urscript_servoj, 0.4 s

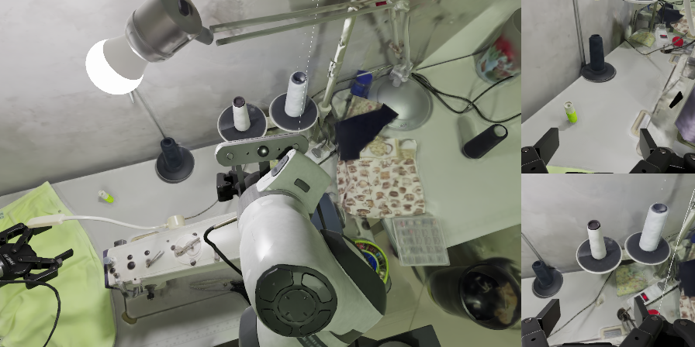R joints -13 -40 46 -154 3 160 38, 458 -84 283, 69 -8 -72, -12 -99 0, 81. L joints -65 -58 102 -147 -1 153 97, 481 376 84, 43 -72 -54, -85 -52 1, 87. Camera 226 -30 831, 37 -9 -93, -25 -97 0
servoj([-0.2253, -0.6962, 0.8078, -2.6941, 0.0512, 2.7936, 0.6613]) # right
rq_move(20) # right
servoj([-1.1412, -1.0081, 1.7781, -2.5629, -0.0105, 2.6705, 1.6963]) # left
rq_move(4) # left

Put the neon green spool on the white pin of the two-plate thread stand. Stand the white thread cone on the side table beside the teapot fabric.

servoj([-0.5907, -0.6153, 1.1197, -2.6498, -0.0473, 3.0341, 0.8095]) # right
rq_move(46) # right
servoj([-1.3437, -1.0828, 1.9126, -2.4242, 0.0156, 2.7010, 1.7310]) # left
rq_move(64) # left
